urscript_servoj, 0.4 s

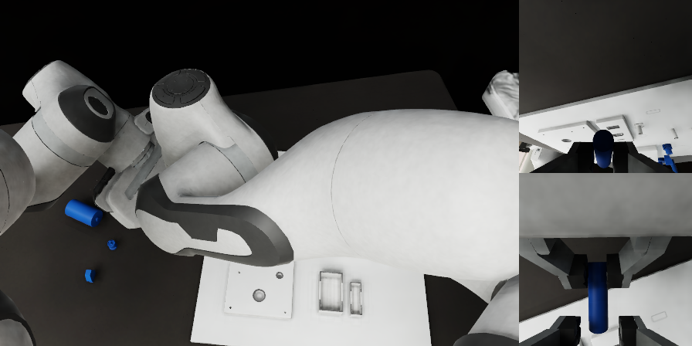R joints 14 18 15 -118 -7 136 23, 522 33 93, 2 1 -100, 82 -58 1, 27. L joints 3 27 -10 -105 -36 105 1, 545 67 90, -41 -59 -70, 82 -57 0, 13. Camera 143 7 765, 53 -9 -85, -18 -98 0
servoj([0.2452, 0.3069, 0.2553, -2.0545, -0.1202, 2.3674, 0.4094]) # right
rq_move(166) # right
servoj([0.0437, 0.4774, -0.1819, -1.8363, -0.6351, 1.8271, 0.0151]) # left
rq_move(211) # left

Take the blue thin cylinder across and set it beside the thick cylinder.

servoj([0.1539, 0.1492, 0.1842, -2.2551, -0.0290, 2.4496, 0.5200]) # right
rq_move(161) # right
servoj([0.1539, 0.4889, -0.0998, -1.8122, -0.5564, 1.7226, 0.1366]) # left
rq_move(255) # left
